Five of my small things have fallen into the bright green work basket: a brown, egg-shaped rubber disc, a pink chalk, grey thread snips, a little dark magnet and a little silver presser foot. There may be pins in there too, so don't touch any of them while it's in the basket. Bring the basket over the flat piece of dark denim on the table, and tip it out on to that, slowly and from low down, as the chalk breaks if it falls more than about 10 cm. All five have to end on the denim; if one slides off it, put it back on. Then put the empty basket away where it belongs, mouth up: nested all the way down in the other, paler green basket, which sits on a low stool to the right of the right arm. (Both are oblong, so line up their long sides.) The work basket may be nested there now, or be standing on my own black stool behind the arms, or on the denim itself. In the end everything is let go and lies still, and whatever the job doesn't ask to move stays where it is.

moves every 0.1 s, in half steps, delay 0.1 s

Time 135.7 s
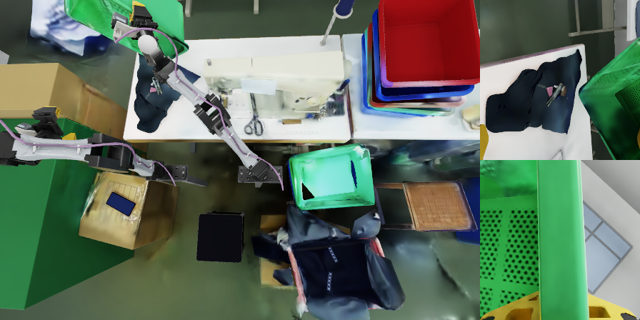C578 R399635415473459587572431490011 L332659319488559580513421560093

R448512439522500474490
R450512437524500474490
R452512436524500474490
R456508438525500476490
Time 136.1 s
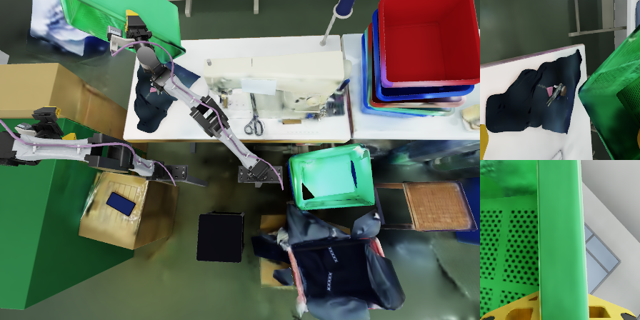C578 R394637408470454583565426482011 L332659319488559580513421560093

R458506437525500478490
R461506439525498478490
R461512441523496478490
R459518441521496477490
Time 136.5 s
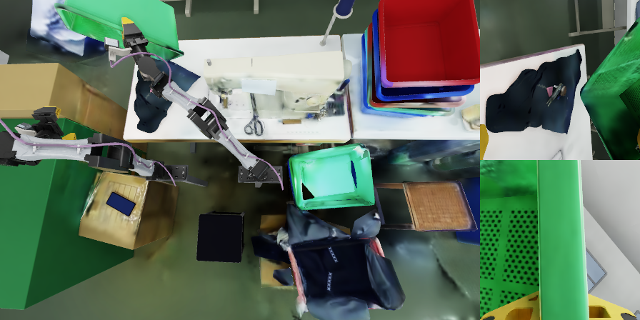C578 R390638402469447579562426474011 L332659319488559580513421560093

R457522442521496477490
R457520440521496477490
R458518437521496477490
R459520441521494477490
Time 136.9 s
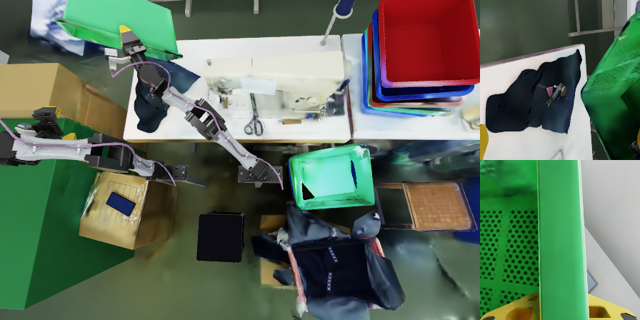C578 R387640396466443575558425469011 L332659319488559580513421560093

R459522445519496477490
R467516456513496480490
R473514466509496482490
R474516474508496483490
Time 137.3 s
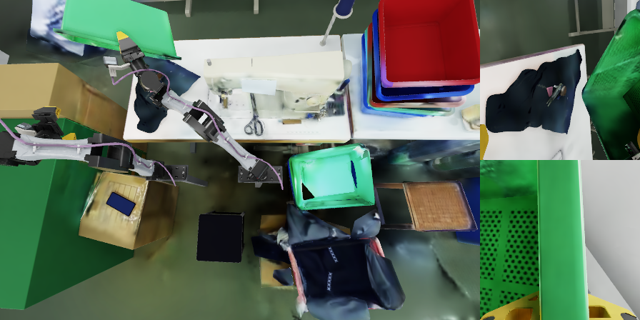C578 R385641392464440571556425465011 L332659319488559580513421560093

R474516478506496483490
R475514480506496483490
R473516480504496483490
R475512481502496486490
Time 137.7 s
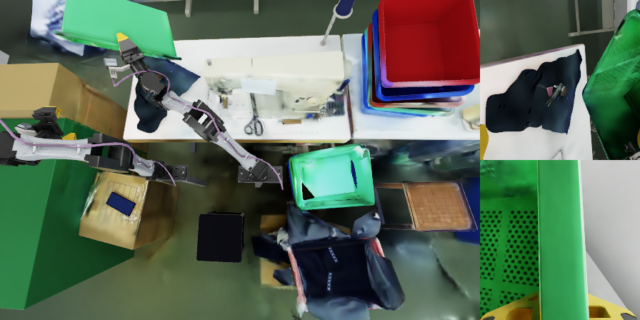C578 R385642391462440570554424464011 L332659319488559580513421560093

R483504484502496490490
R490496489501498494490
R502488498
R509484503
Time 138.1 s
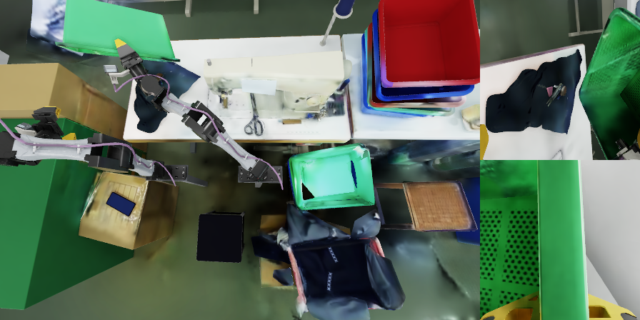C578 R381645389457441569551422465011 L332659319488559580513421560093

R511484504
R511482504
R510482502
R510482500
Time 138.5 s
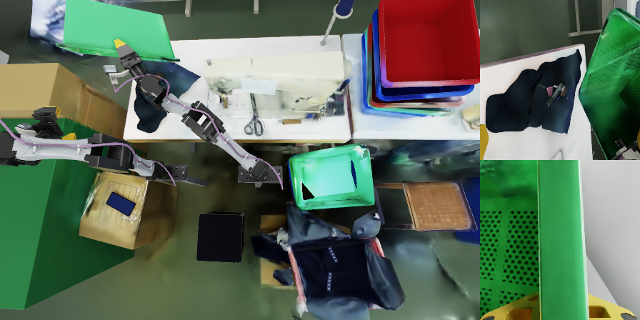C578 R381645389457442569550421465011 L332659319488559580513421560093

R508486499
R506492501
hold
R500504502
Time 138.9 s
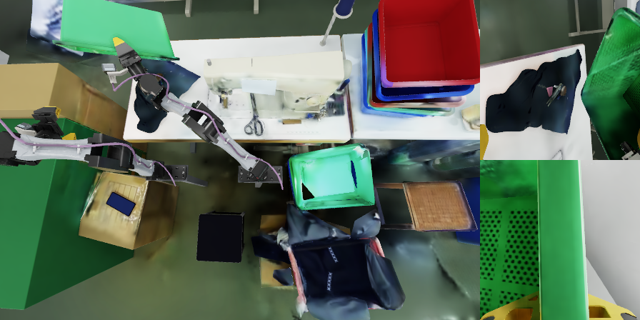C578 R382642388457441569551422464011 L332659319488559580513421560093

R500504502
R500504502
R503504504
R500504502
R500504502
R500504502
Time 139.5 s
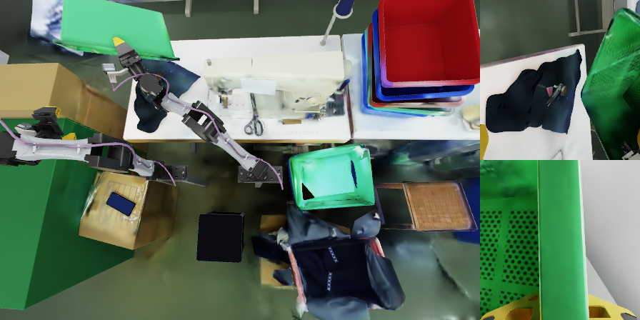C578 R382642388458441569551422464011 L332659319488559580513421560093

R500504502
R498504500
R500492500
R500478500
R508450501499500504490
R516420500497500507490
R544380497492500515490
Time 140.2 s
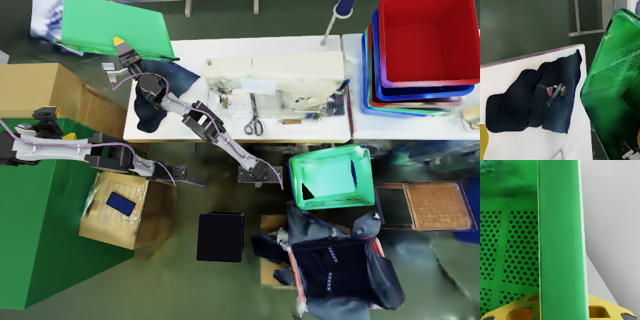C578 R381642389458443571550420466011 L332659319488559580513421560093

R570348494487500522490
R608328492481502535490
R634326492478502542490
R653350495472504545490
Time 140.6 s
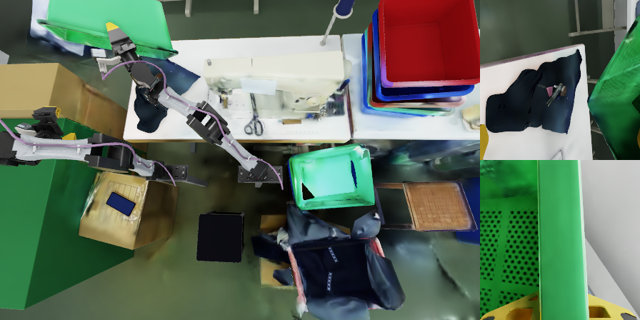C578 R392619387465444575558424470011 L332659319488559580513421560093

R654390503466504542490
R645436511461502536490
R630470515456500533490
R624494516454498531490
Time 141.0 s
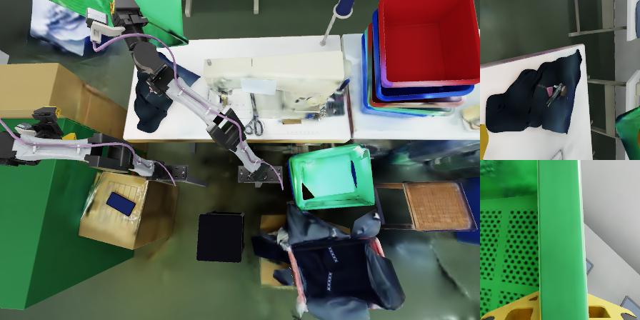C578 R421593383482444581575439474011 L332659319488559580513421560093

R625502514454498533490
R632508506459498536490
R641506499462500540490
R646512492464500542490
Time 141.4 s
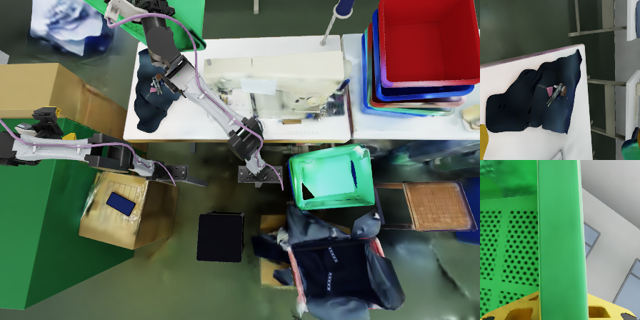C578 R446586380493455589584450481011 L332659319488559580513421560093

R646516490466500544490
R644528489468502543490
R640538489468502545490
R636550488468504545490
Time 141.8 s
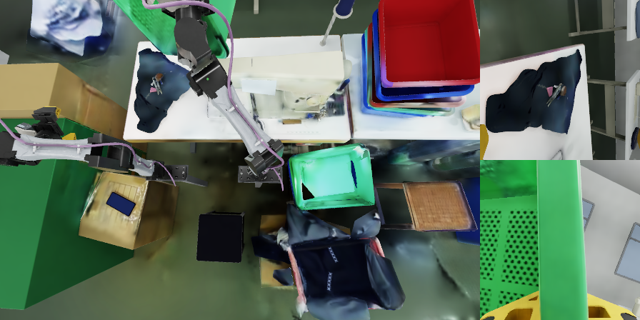C578 R475580373507463593592467480011 L332659319488559580513421560093

R632558488470504545490
R629566485473504547490
R625568483473502547490
R620570478475502550490
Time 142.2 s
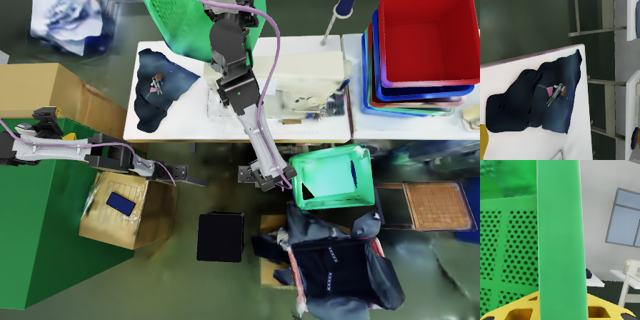C578 R503582364524472593595485472011 L332659319488559580513421560093

R617572474477502552490
R614572467480504556490
R613570461484504557490
R607568456489506558490
